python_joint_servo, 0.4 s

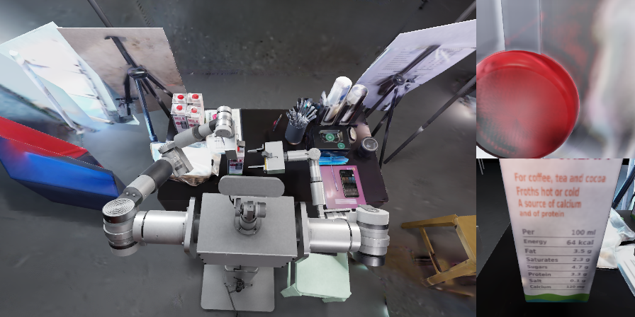R joints 122 -86 -98 -74 87 89 -75, 414 -24 174, -5 98 -18, 100 5 0, 80. L joints -145 -102 149 -100 -54 120 -2, 411 55 236, 1 -13 -99, -100 -6 0, 64. Camera -199 33 1310, 48 0 -88, 4 -100 2
right.servo_j([2.126, -1.501, -1.705, -1.284, 1.516, 1.557, -1.310])
right.gripper.move(0.080)
left.servo_j([-2.527, -1.788, 2.603, -1.742, -0.934, 2.101, -0.042])
left.gripper.move(0.064)

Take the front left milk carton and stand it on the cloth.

right.servo_j([2.133, -1.579, -1.754, -1.232, 1.462, 1.486, -1.336])
left.gripper.move(0.053)
